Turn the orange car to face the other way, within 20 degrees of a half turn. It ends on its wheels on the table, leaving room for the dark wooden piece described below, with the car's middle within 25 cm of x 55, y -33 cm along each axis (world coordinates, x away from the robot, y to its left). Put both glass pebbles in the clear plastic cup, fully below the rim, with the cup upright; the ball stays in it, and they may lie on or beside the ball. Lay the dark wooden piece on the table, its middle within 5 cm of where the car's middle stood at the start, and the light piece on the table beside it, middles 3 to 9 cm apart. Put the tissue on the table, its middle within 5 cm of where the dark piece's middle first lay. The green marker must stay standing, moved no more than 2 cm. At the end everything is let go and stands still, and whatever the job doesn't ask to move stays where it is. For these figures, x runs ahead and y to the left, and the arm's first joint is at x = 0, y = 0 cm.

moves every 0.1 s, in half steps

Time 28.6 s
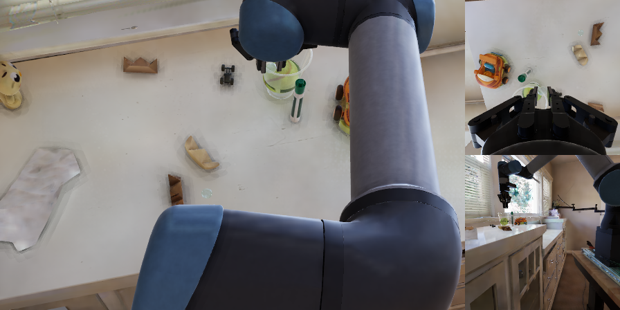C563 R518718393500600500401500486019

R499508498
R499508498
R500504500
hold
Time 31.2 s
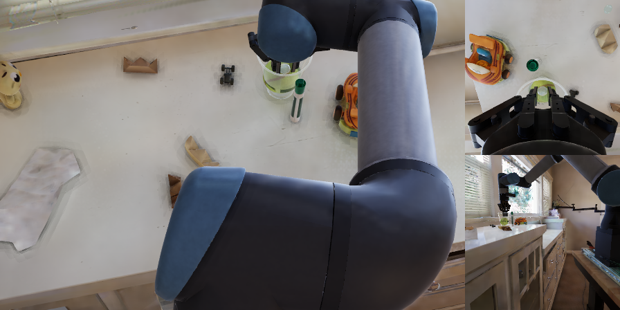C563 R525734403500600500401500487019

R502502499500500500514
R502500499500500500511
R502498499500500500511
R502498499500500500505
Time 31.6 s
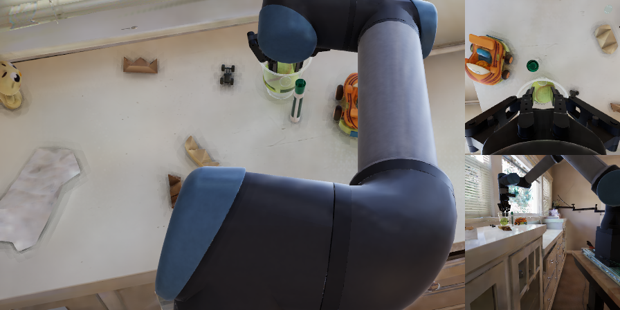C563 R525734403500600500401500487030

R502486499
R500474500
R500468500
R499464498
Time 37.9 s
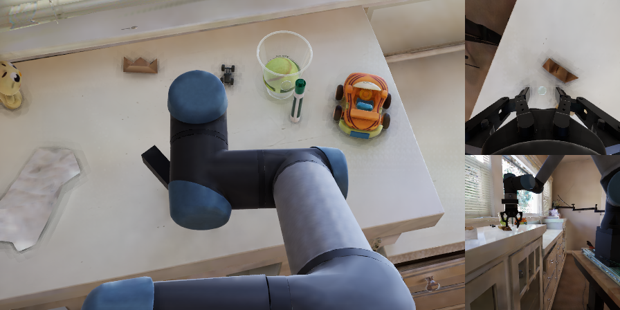C563 R491753353500600500435500576050

hold
R502502499500500500460
R502502499500500500460
R500502500500500500460
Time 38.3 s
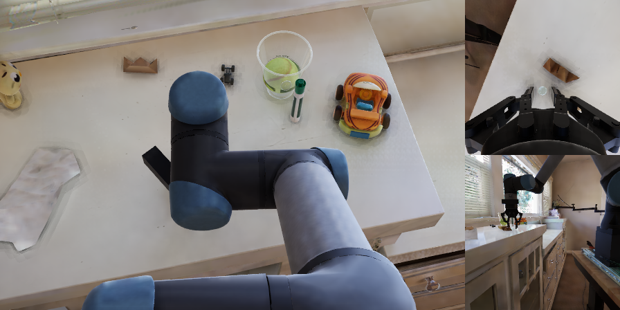C563 R492753353500600500435500576027

R500500500500500500466
R500500500500500500481
R499500498500500500483
R499500498500500500483
R500500500500500500483
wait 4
R499488498
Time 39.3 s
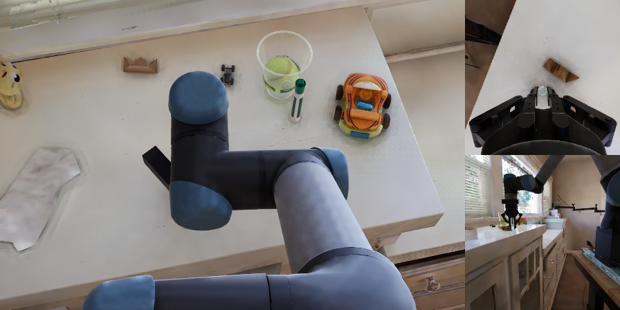C563 R492753353500600500435500576017

R499476498
R500466500
R499462503
R500460504
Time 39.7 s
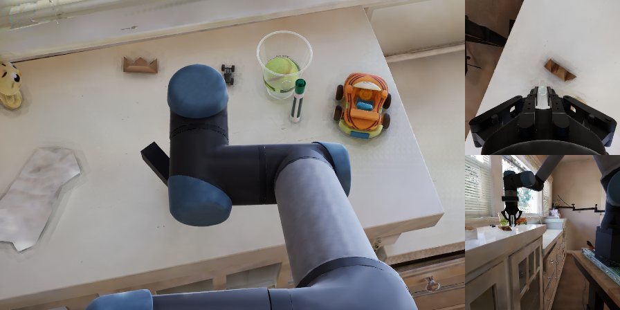C563 R492748352500600499435501576017

R500472504
R499484505
R499492505
R500494504
R500494504
R500494504
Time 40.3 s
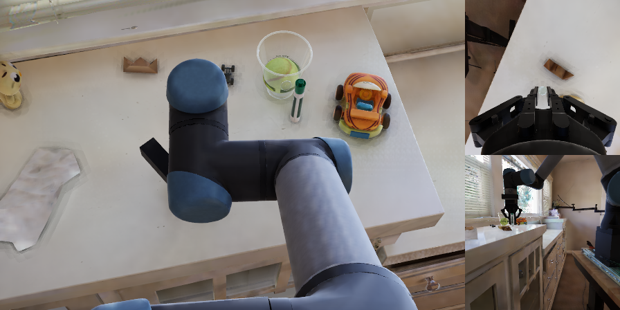C563 R492746352500600499435501576017

R499494503
hold
hold
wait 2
R502496511500498500490
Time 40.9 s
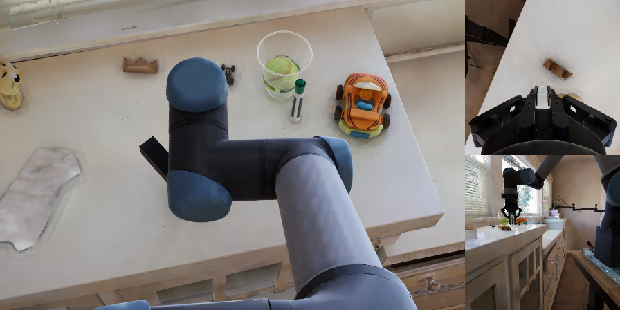C563 R492745353500600500435500576017

R509486537500490500490
R520472572500478500490
R534458606500468500490
R545446627500460500490
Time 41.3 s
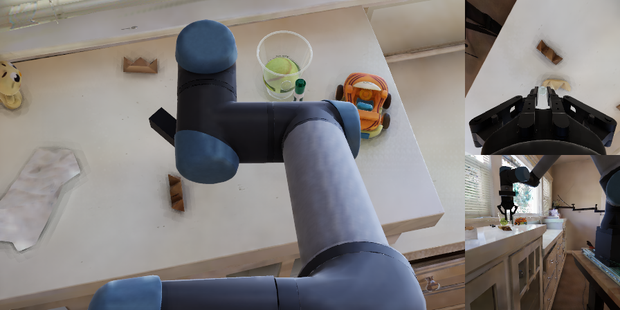C563 R496739367500600500425500566017

R555436640498454501490
R562430640498450501490
R567430633498450501490
R569432620500450500490
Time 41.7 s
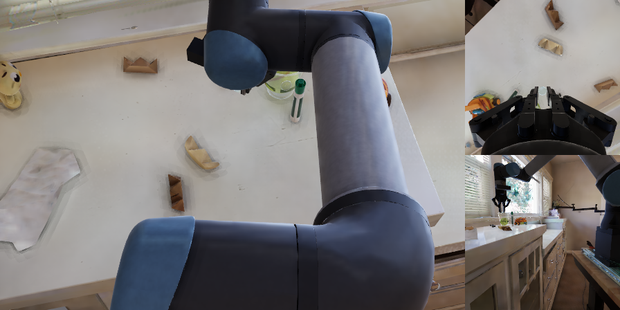C563 R507725392500600500408500540017

R566436600499454498490
R558446579499460498490
R546460556497470499490
R531480535498482501490
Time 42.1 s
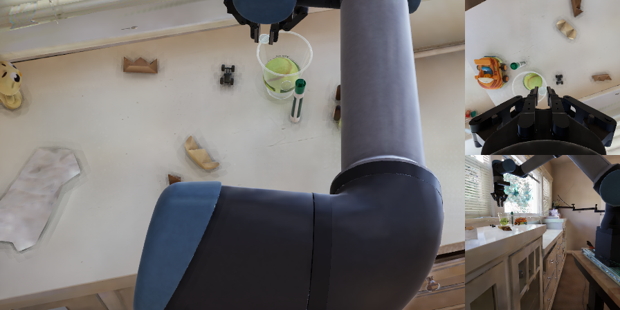C563 R516714406500600500401500517017

R514496515498492501490
R505508504
R502510499
R502510499
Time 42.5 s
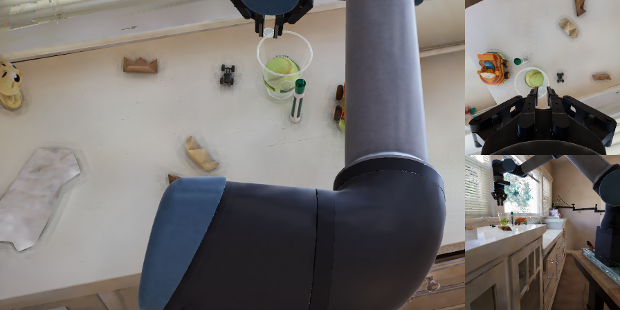C563 R517713407500600500401500515017

R500510500
R500508500
R500504500
hold
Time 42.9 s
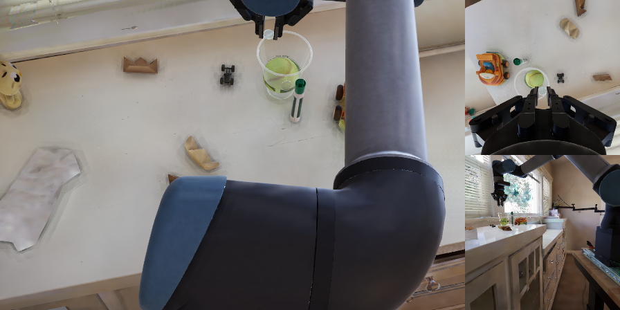C563 R517714407500600500401500515017

hold
R508510505
R516518507
R522524510
R522522510
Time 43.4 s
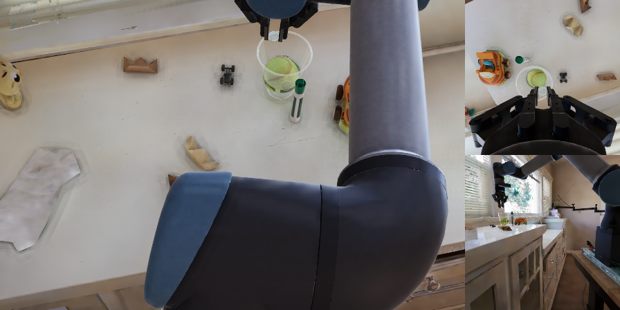C563 R520717408500600500401500515017

R518522510
R515522509
R515524509
R517528508
